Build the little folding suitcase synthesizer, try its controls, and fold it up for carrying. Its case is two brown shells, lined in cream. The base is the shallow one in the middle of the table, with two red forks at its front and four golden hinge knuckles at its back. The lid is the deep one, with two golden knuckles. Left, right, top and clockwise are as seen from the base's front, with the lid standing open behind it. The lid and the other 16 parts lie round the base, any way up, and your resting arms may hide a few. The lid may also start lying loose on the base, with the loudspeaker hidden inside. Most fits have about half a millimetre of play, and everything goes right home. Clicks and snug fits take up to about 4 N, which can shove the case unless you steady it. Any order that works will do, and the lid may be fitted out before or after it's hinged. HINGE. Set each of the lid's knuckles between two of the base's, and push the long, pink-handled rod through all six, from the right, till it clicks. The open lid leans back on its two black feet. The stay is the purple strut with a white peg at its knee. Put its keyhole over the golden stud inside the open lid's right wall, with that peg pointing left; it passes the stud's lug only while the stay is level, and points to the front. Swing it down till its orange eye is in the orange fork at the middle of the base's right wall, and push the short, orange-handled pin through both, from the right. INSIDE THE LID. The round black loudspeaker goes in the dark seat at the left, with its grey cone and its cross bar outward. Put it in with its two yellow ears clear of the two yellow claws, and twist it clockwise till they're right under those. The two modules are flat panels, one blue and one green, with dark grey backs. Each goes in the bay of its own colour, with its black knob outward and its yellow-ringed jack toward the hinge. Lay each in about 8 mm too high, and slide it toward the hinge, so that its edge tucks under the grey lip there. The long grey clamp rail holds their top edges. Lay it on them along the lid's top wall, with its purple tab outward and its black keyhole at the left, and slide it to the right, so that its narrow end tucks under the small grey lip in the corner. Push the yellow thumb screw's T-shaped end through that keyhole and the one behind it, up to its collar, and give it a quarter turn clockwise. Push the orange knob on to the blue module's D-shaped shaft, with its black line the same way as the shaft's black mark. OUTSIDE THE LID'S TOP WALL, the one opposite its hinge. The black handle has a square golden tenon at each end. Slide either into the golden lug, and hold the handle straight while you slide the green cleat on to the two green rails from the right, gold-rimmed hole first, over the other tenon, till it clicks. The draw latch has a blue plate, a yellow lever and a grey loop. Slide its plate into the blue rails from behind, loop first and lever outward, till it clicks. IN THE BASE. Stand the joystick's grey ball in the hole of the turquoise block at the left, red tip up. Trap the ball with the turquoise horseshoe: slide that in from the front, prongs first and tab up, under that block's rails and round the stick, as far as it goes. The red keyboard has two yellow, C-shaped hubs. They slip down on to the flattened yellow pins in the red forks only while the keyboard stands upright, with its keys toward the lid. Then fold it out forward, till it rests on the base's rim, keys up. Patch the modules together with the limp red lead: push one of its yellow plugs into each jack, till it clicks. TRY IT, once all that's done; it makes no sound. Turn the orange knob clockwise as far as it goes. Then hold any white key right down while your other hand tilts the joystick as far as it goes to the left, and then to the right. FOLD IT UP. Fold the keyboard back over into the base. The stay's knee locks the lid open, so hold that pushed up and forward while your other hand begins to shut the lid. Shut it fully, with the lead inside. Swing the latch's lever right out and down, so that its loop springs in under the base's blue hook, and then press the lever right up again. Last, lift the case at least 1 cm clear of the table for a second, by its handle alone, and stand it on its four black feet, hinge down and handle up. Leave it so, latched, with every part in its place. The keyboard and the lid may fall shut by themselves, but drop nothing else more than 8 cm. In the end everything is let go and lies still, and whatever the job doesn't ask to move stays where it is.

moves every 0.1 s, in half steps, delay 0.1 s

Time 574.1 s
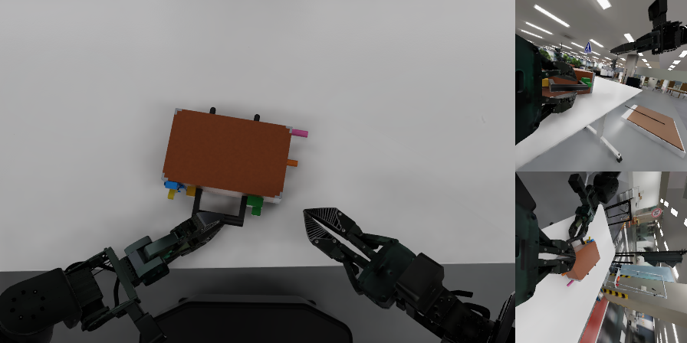C580 R521668264432542560566499575000e627599181 L488700264583520551496595471021e383631189

L500500502500500500479
L500500502500500498482
L500500502500500498482
L500500502500500500482
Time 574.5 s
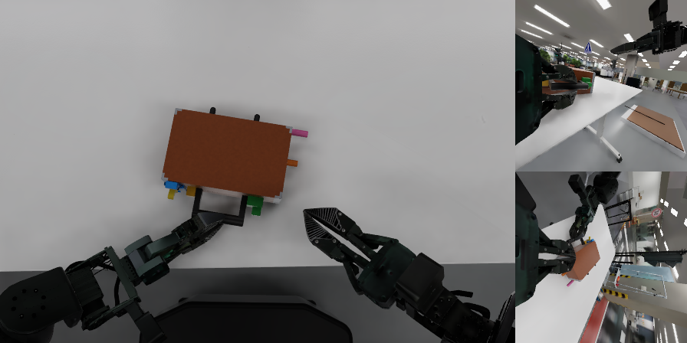C580 R521668264432542560566499575000e627599181 L488700264584519551496596471018e383631190

hold
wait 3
L500476508483500503490
L502452513468500506490
L500434520466500506490
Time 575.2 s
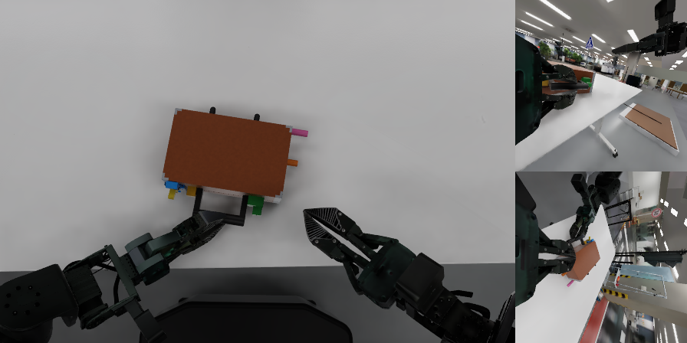C580 R521668264432542560566499575000e627599181 L488698265583529548493590457018e381628190

L503424525467500502490
L506424530469502502490
L508426530469502502490
L509426534469500502490
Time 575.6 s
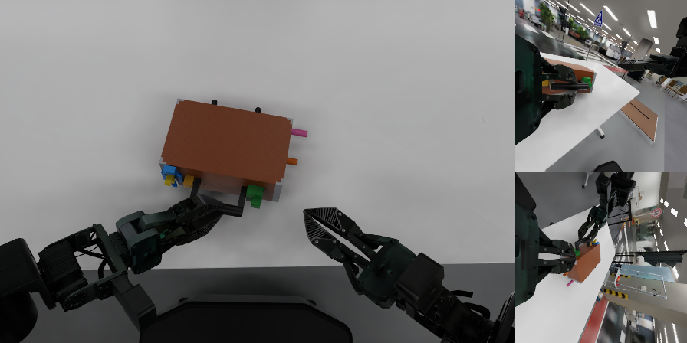C580 R521668264432542560566499575000e627599181 L488688269581543539490576436018e377621193

L511428535469500502490
L513430537469502502490
L512432541467502502490
L516436544467500502490
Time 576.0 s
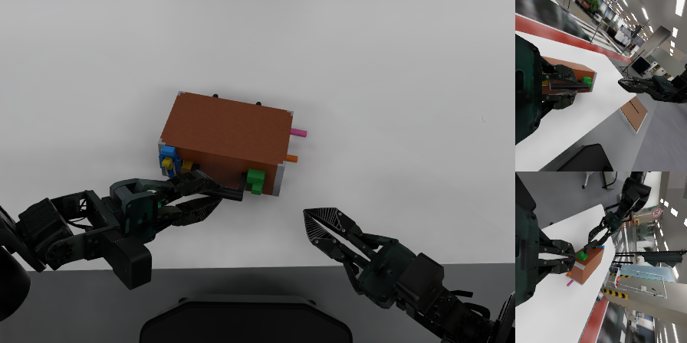C580 R521668264432542560566499575000e627599181 L488678274579556525487555418018e378618199

L515442548469500502490
L515444550469500502490
L512444551469500502490
L512442551467500502490e552506569
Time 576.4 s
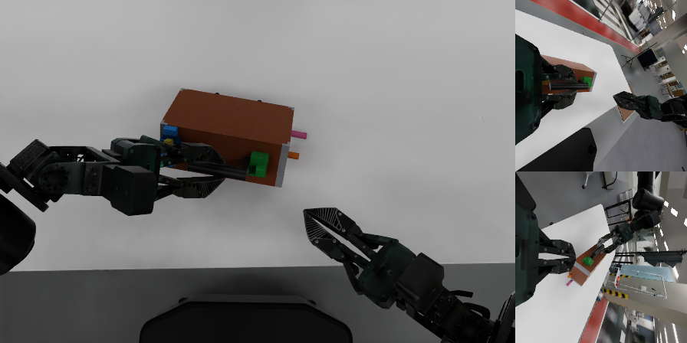C580 R521668264432542560566499575000e627599181 L490671281577564508485530406018e384619210

L514442554467500504490e557502572
L515444550469498502490
L512444543469498502490
L509450524467500502490
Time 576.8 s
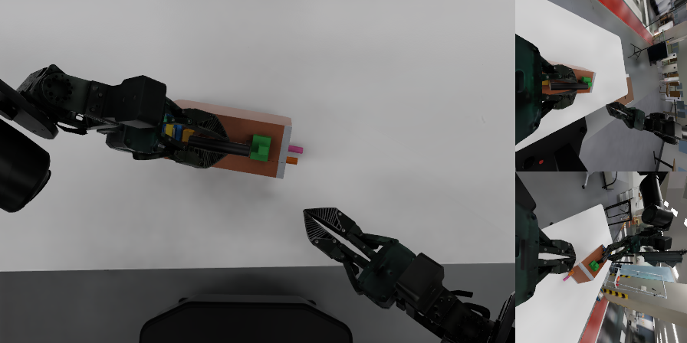C580 R521668264432542560566499575000e627599181 L490664288573567489485501401018e395619224

L510448520469500502490
L509452514469500502490
L508460512469500502490
L508470510482500498490
